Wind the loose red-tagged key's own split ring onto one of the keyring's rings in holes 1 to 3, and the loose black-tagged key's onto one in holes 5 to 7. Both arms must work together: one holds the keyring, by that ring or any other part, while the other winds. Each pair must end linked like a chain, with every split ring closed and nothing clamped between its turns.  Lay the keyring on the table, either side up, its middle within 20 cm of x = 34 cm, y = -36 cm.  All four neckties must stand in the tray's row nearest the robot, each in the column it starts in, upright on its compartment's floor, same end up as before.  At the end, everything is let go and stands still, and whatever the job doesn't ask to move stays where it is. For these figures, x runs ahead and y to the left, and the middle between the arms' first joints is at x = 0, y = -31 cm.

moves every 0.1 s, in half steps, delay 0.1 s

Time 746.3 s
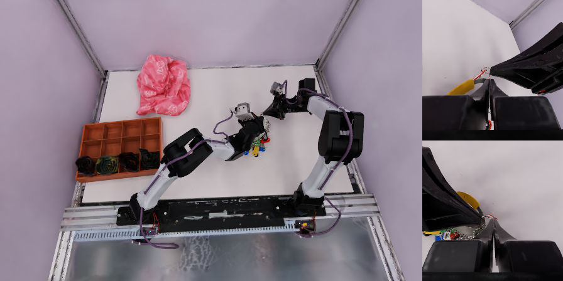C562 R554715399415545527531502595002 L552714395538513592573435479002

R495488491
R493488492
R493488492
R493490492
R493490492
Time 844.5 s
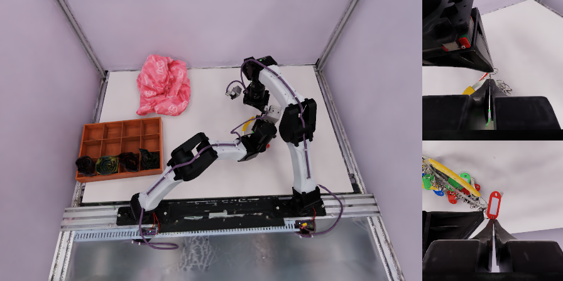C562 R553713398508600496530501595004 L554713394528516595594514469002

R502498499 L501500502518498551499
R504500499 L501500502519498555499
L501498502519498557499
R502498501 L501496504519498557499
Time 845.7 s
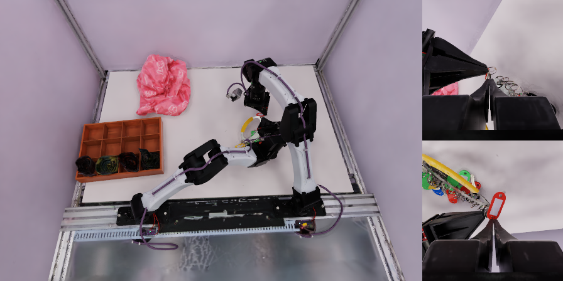C562 R554715397509599494530503595004 L556716393520512597553582479002

R498494507505500503497 L496486507512496519499
R498492507505500503497 L496484507508496506499
R498492507505500503497 L496484507506494500499
R498496507 L496486507505494496499
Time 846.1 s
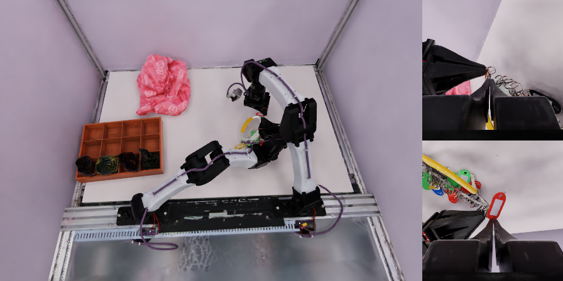C562 R554715397509599495530502595004 L556716393520511597543588481002

R498498507 L496488507505494494499
R497500505 L495490506505496494499
R499504504 L499494502503496495499
R499504504 L501494502
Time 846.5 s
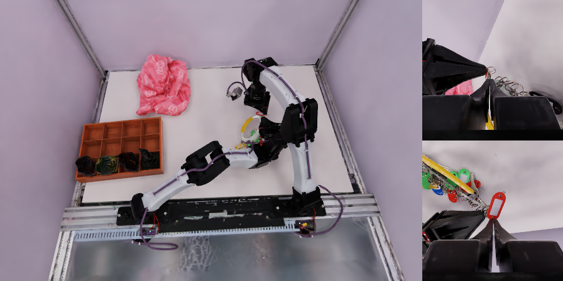C562 R554714398508600496530501595004 L556715394518509598544588483002

R499504504 L501494502
R501504502 L498494501
L500494500
L500494500
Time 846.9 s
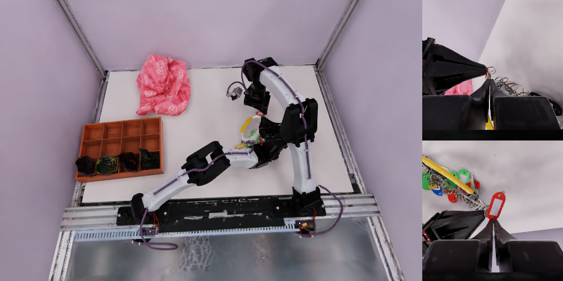C562 R554714398508600496530501595004 L556715394517509598544588484002

L500494500
L500494500
L500494500
L500494500
R500504500 L500496500505500509499
R500504500 L502496499508500519499
R500506500 L500498500511500528499
R500508500 L501500502512500534499
R499508498 L500498500513500536499
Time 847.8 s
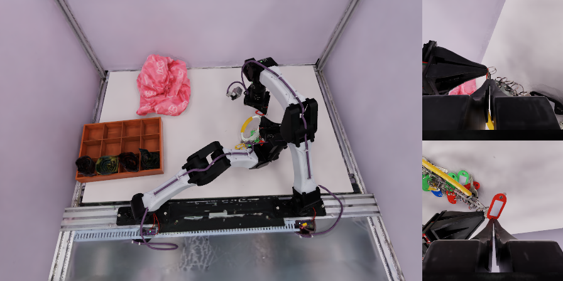C562 R554715398508600497530500595004 L556716394517508598536592486002

R499508498 L502496499513500536499
R499506496 L502494499514500538499
R499506496 L500494500514498538499
R499508496 L500494500516498537499
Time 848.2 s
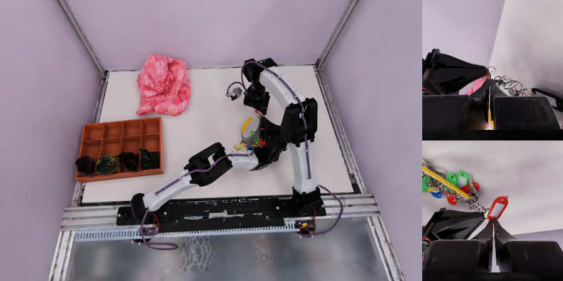C562 R554715398508600497530500595004 L556717394517506598519598491002

R499508496 L500494500516500537499
R499508496 L500490500516500537499
R497506497 L500488500516500537499
R497504497 L501486502512500526499
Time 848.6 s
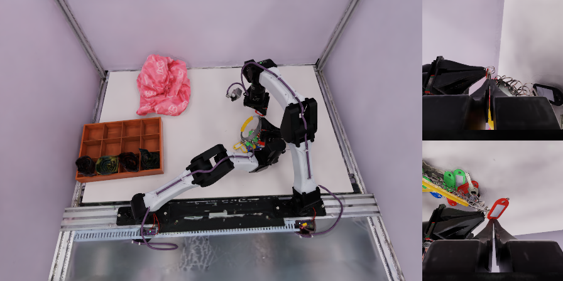C562 R554716398508600497530501595004 L556719394516504599500600496002

R498504499 L501484502510498514499
R498504499 L501482502507498504499
R498502499 L502482499506500500499
R498502499 L502482499
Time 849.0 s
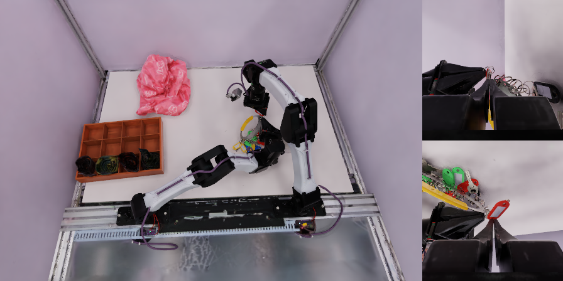C562 R554716398508600497530501595004 L556719394516503599492600498002

R498502499 L502482499505500496499
R499502498 L501482502505500494499
L501482502505500494499
L501482502504500493499
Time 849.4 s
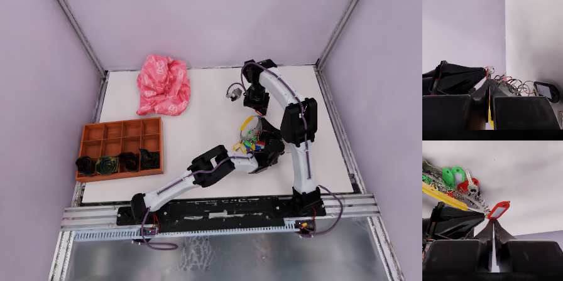C562 R554716398508600497530501595004 L556719394516502599491600499002

L502484499502500493499
R498504499 L502484499502500493499
R499504498 L502486499
R499504498 L501486502
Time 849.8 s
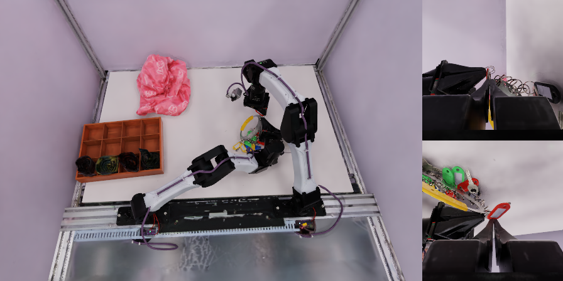C562 R554716398508600497530501595004 L556718394516502599492600500002

R499504498 L501486502
R499504498 L501486502
R499504498 L502488499
L502488499
L502488499
L501488502
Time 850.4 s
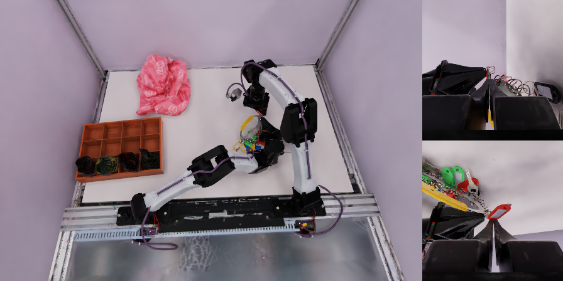C562 R554716398508600497530500595004 L556718394516502599493600500002

L501488502
L502488501
L502490499
L502490499
L502492499
R498504499 L500492500
R498504499 L500492500
R498504499 L501492502
R498504499 L500492500
R498504499 L500492500
R498504499 L500494500
R498504499 L500494500
R498504499 L500494500
R498504499 L502494499
R498504499 L500494500
R498504499 L500494500
R498504499 L500494500
R498504499 L500494500
R498504499 L500494500
R498504499 L500494500
R498506499 L500496500502500508499
R496508499 L500496500505500517499
R496510499498500499497 L500498500508500525499
R494512500 L500498500512500532499
R494514500 L500502500513500536499
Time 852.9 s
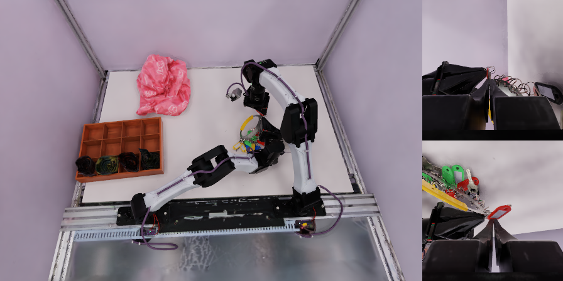C562 R554715398509600498530499595004 L556717394516501599487599501002

R492518500495502497497 L500504500513502536499
R492522502495502497497 L502504499514502538499
R490524503493502498497 L502506499514502538499
R490530501493502498497 L502512499511502530499
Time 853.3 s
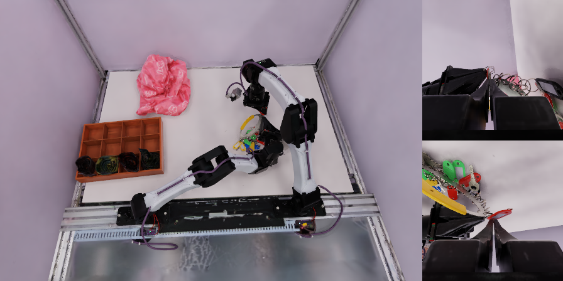C562 R554714398511599499530498596004 L556716394516499599474596505002

R490534501492502500497 L502514499509502522499
R490536501492502500497 L502516499507502517499
R492536502492502500497 L502516499504504513499
R490536503492502500497 L504516501503504510499
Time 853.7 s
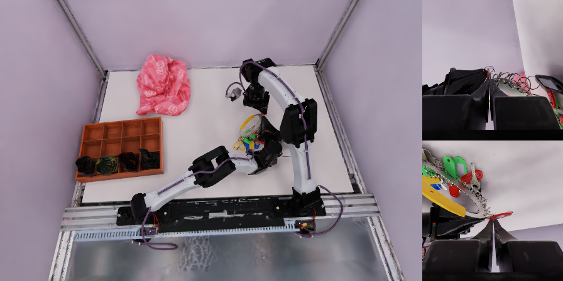C562 R554713398512599499529498596004 L556716394516498599468594507002

R490536503492502500497 L502516501503504510499
R490536503492502500497 L502516501502504508499
R490536503492502502497 L504516501502504506499
R492536502494502502497 L504514501
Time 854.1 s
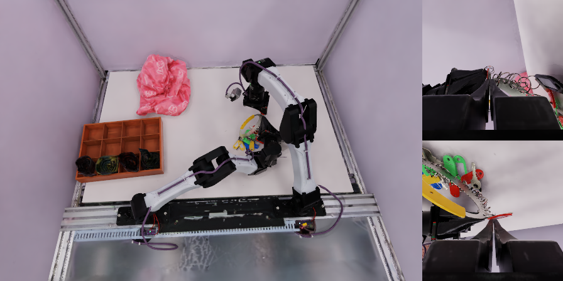C562 R554713397512599498529498596004 L556716394516496599466594509002

R493536504494502502497 L504516501499504504499
R493536504494502502497 L505516503498502507499
R491536505494502502497 L504514501498502507499
R491536505494502502497 L504514501498502507499
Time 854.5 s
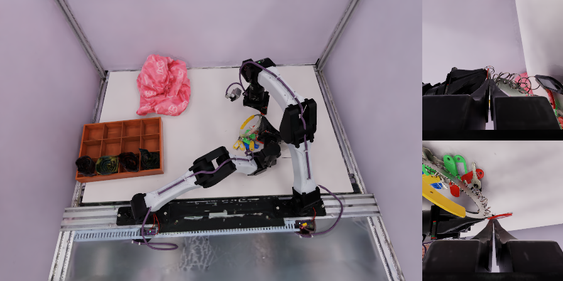C562 R554713397512599498529498596004 L556716394516495599467594510002

R491536505494502502497 L504514501498502507499
R491536505494502502497 L504514501498502507499
R491536505494502502497 L502514501498502507499
R491536505494502502497 L502514501498502507499
R491536505492502502497 L502514501498502507499
R491536505492502502497 L502514501498502507499
R491536505492502502497 L502514501498500507499
R490536503492502502514 L501514502497500505499
R490536503492502502513 L501512502497500505499
R490536503492502502512 L500512500497500505499
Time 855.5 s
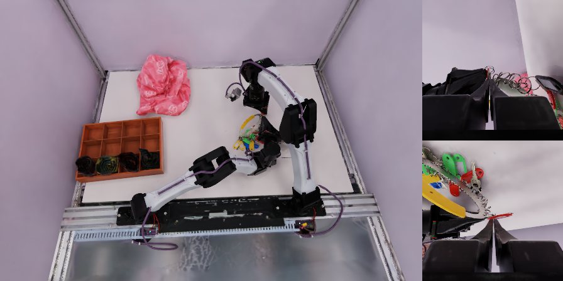C562 R555713398515599499529497596015 L556716394516495599467594510002

R484536501492502507500 L501514502
R479534500492502509500 L500514500
R477532501493502511500 L500512500
R477532501495502510500 L500512500
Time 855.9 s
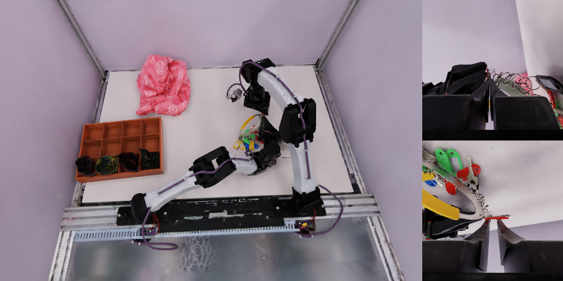C562 R556714398516599498529497596016 L556716394516495599467594510002

R478528503496502514500 L500512500
R480524502497502518500 L500512500
R480520504499502523500 L500512500496500499499
R479514506501502529500 L500510500494500495499
R476502510505500538500 L502508499491500486499
R465482517512498545500 L504506499489500478499
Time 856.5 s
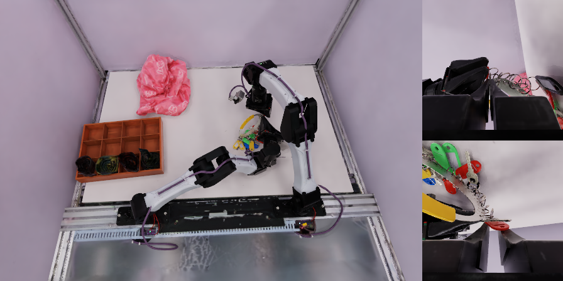C562 R559718396514599493533502594016 L555716394515496599469595509002

R477460526520500550500 L506504498488502468499
R493440533525502553500 L506498494485502459499
R511424536527506554500 L506494492483502445499
R526414538531508553500 L506486492482500434499
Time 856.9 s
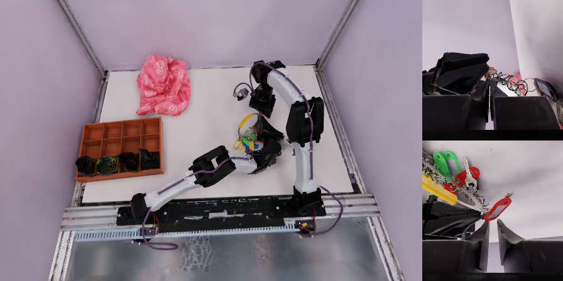C562 R561718399497600496536505593016 L555720395515499599476597504002

R528414537531508553500 L506474492480500427499
R521418533530504551500 L506462492480498422499
R517418535530502551500 L505456490481498418499
R517418535530502551500 L505456490481498418499
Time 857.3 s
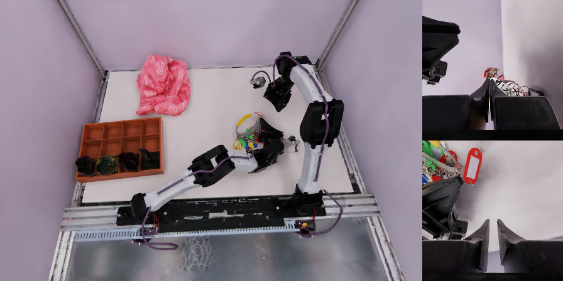C562 R571711403479597506544504590016 L555721395514505599498600495002

R502428527525498540500 L505458488481496418499
R486436521524494530500 L505462488481496418499
R469440516521492521500 L503466489482496420499
R463442516520490517500 L503468491482498420499
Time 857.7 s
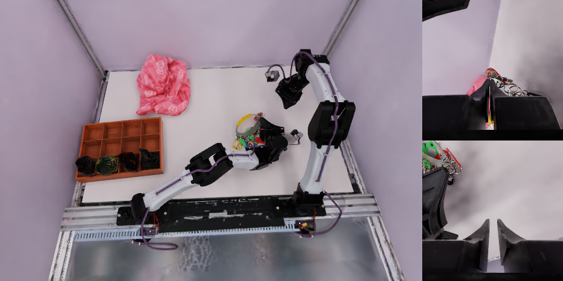C562 R576710404468594510548507588016 L556719395514509599526596488002

R467442514521490514500 L503470491480498420499
R469442514521492513500 L503472489480498420499
R471446513518492511500 L501476489479496423499
R479456513515494508500 L500478487477494423499
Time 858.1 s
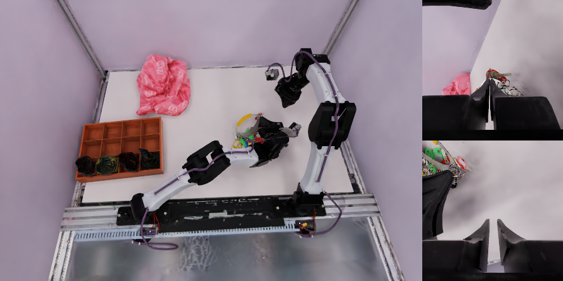C562 R574705405464592514545504589016 L555718396514512598551584482002

R488476510510498505500 L496484489473492425499
L492490488470490428499
R504512499 L488494489468488428499
R505514496 L486498488468486430499
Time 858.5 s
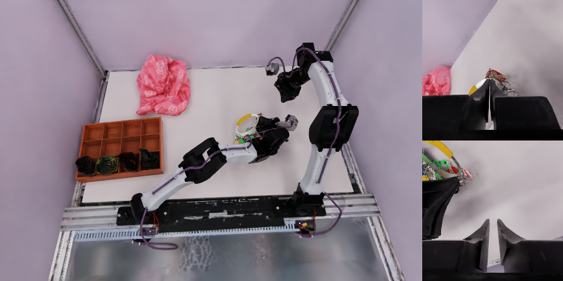C562 R572701407461590519544500590016 L554717397515520597571566476002

R505514496495502497500 L485502486466486431499
R505514494495502497500 L485506486467486433499
R505510496 L487506483465484433499
R505510496 L487502483465484433499
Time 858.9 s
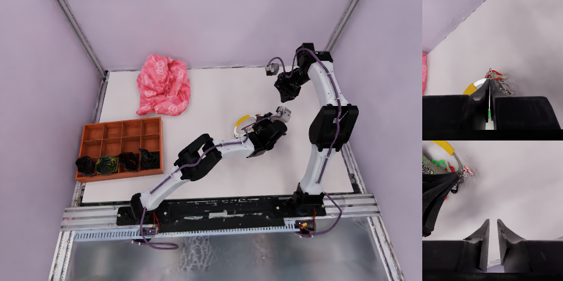C562 R572701407461590518544501590016 L551719398514529595586544473002

R504508499 L487502483466482437499
R504508499 L487502483465482442499
R504508499 L485506484467482454499
R504506499 L483510484466482464499
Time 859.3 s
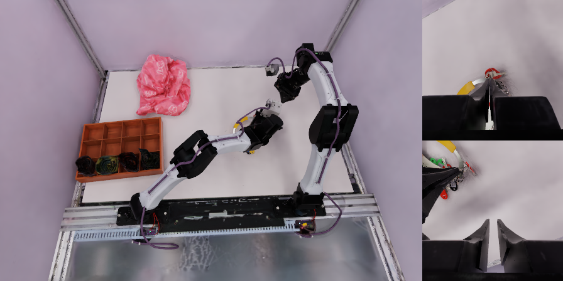C562 R572701407461590518544501590016 L548722399515539591595521475002

R504506499 L481510487467482473499
R502506499 L484502488467480475499
R501506498 L485500492467480475499
R499506498 L483512491466478479499
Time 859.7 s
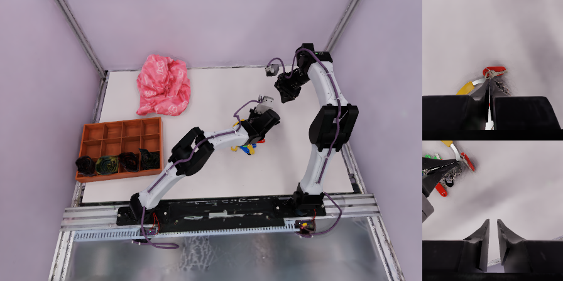C562 R572701407462591518544500590016 L545724400512551585597512479002

R499506498 L483522491468480483499
R500504500 L484532488471482488499
L485544486472484492499
L486550481474486496499
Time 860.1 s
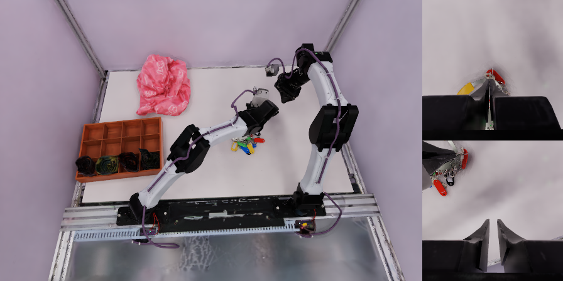C562 R572702406462591518544501590016 L542722402510559580598506483002

L487548483474488496499
L487542483474488496499
L487540483474486496499
L487538485476486497499
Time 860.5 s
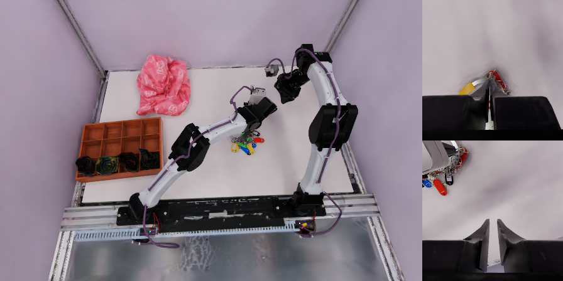C562 R572702406462591517544501590016 L540725403509566575599505485002

L490536482480486498499
L494534479484488496499
L495530478489488497499
L500526479491490497499
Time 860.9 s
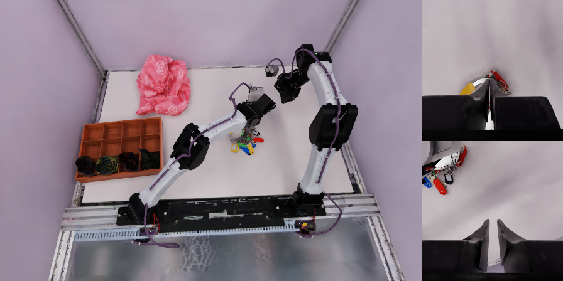C562 R572702406462591517544501590016 L539727403507570571599505486002

L500524481493490496499
L503522482492490494499
L502520485494490494499
L501516489494492495499
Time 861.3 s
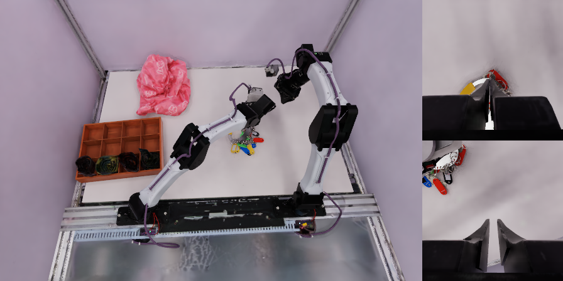C562 R572702406462591517544501590016 L538728402506571570599504488002

L501510491497494497499
L500510492
L500510494
L500510494
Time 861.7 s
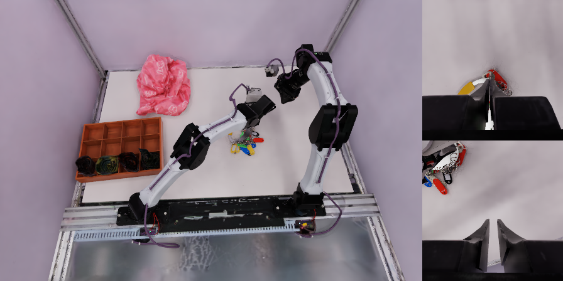C562 R572702406462591517544502590016 L539728402505571570600501491002

L498510494
L498510494
L498508494
L498508494
L498508494
L498508494
L498508494
L498508494
L498508494499502502514
L499508496499502502511
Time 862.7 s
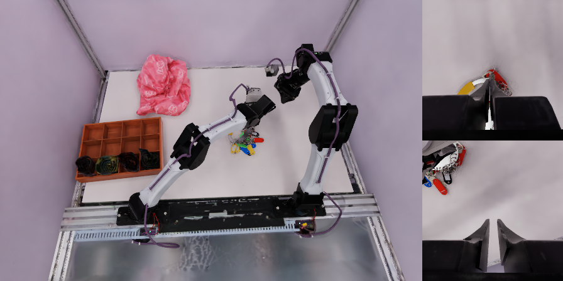C562 R572702406462591517544501590016 L539728402505571570600501491002

L499508496499502502509
L505494503
L506486505
L506484505
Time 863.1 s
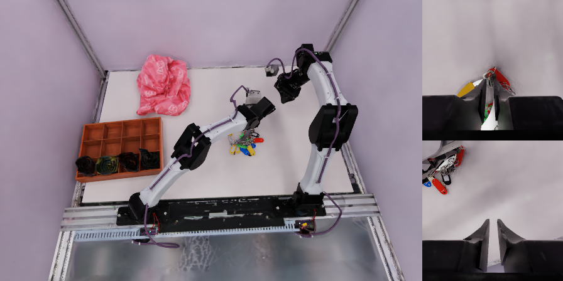C562 R572702406462591517544501590016 L538731400504573568600503491013

L506486505
L506486505
L506486505
L506486505
L506486505
L506486505
L506486505
L506488505
L504488505
L504488505
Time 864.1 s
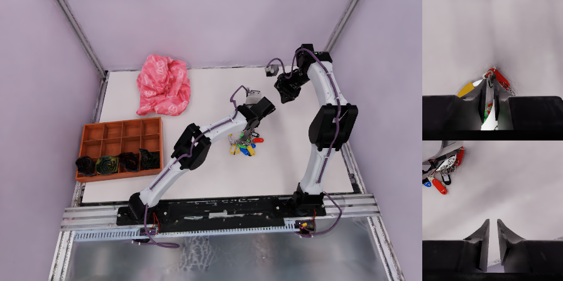C562 R572702406462591517544501590016 L538731400504573568599503490012

L502488506
L501488504
L501488504
L501490504
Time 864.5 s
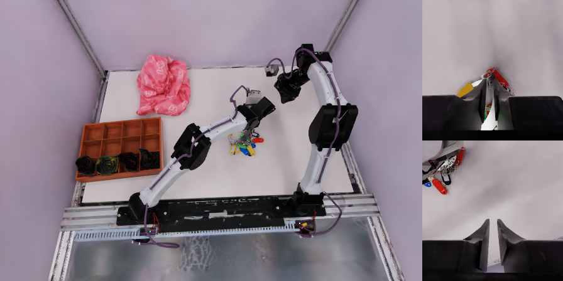C562 R572702406462591517544501590016 L538731401505573568599503490012

L499490502
L499490502
L499490502
L499492502
L498492501
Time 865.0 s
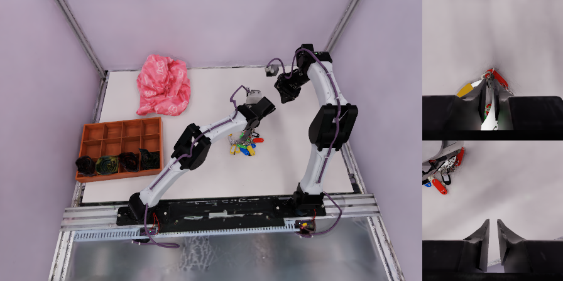C562 R572702406462591517544501590016 L538731401505573569599502490012

L498492501
L499492502
L499494502
hold
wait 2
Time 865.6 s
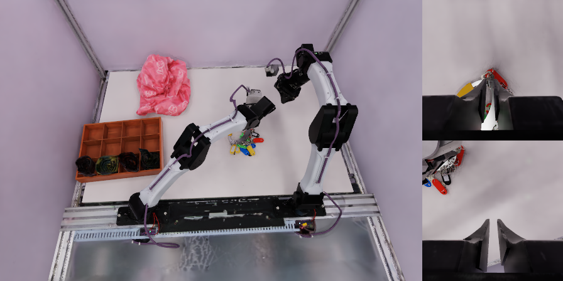C562 R572702406462591517544501590016 L539730401505572569600502490012

L498496501
L498494501
L498488501
L498484499
L498476499
L498470499
L497464497
L499460496
L490452488
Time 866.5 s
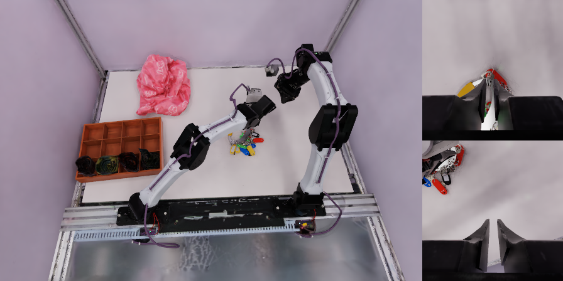C562 R572702406462591517544501590016 L539727401506572569600502490012

L484444482
L475436474
L471438467
L468448464497498505500
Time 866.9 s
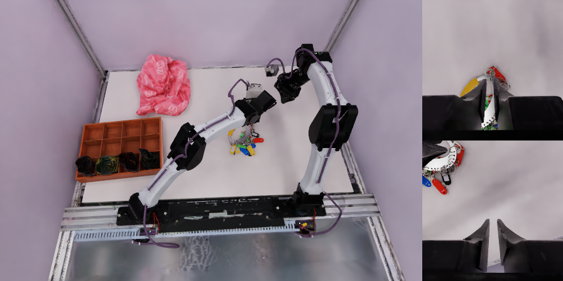C562 R572702406462591517544501590016 L537716399507571570600499490012

L466460462496498507500
L472484469495498510500
L478504477495498510500
L485518486494498508500
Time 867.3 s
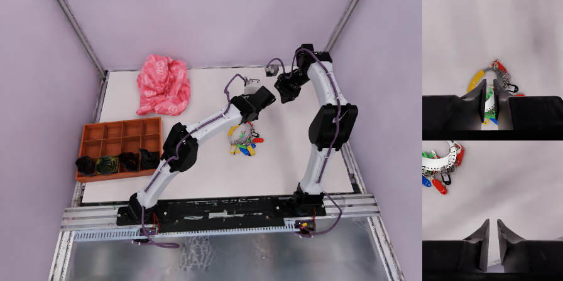C562 R572702406462591517544501590016 L534708396508570571599499490012

L488524489494498508500
L488522489494498508500
L491518490496498507500
L493516492495498506500
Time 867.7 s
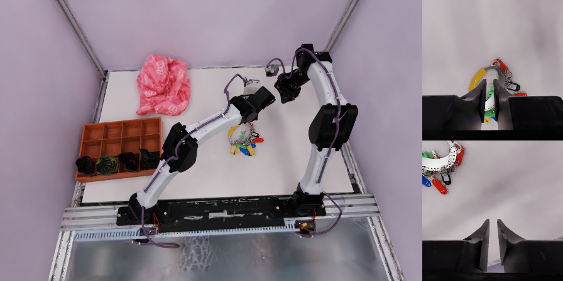C562 R572702406462591517544501590016 L533709395507571570599501490012

L496514493
L497512497
L500510500
L501510502
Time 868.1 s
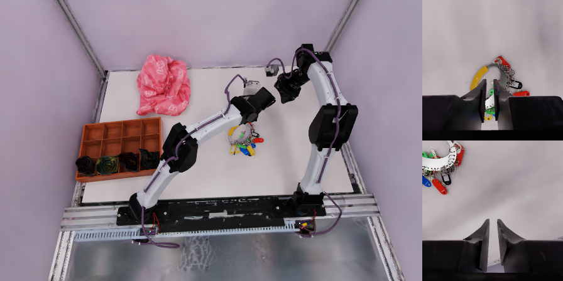C562 R572702406462591517544501590016 L533710394506572569599502490012

L501508502
L501508502
L501508502
L502508501
L501508502
L501508502
L501508502
L501508502
L501508502
L502508501
L501506502
L502506501
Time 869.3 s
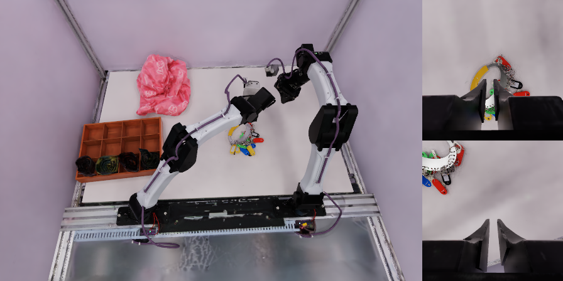C562 R572702406462591517544501590016 L532710394505572569600502491012

hold
hold
hold
L501496502
